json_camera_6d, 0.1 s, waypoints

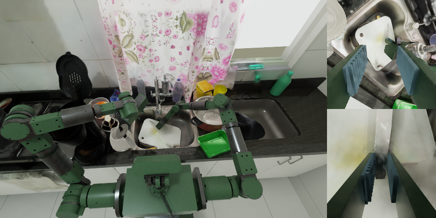R -39 147 1188, -43 52 74, 54 -50 67, 15. L -137 35 844, 6 30 95, 58 -79 21, 38. Camera 1122, -2 -63 -78
{"right": {"position": [-0.039, 0.147, 1.188], "rotation": [-0.723, -0.687, 0.065, 0.540, -0.504, 0.674], "gripper": 0.015}, "left": {"position": [-0.137, 0.035, 0.844], "rotation": [-0.814, -0.538, 0.220, 0.578, -0.789, 0.209], "gripper": 0.038}}

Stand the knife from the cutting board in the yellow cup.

{"right": {"position": [-0.036, 0.144, 1.183], "rotation": [-0.726, -0.682, 0.081, 0.544, -0.500, 0.673], "gripper": 0.000}, "left": {"position": [-0.136, 0.036, 0.844], "rotation": [-0.813, -0.541, 0.218, 0.580, -0.786, 0.213], "gripper": 0.038}}
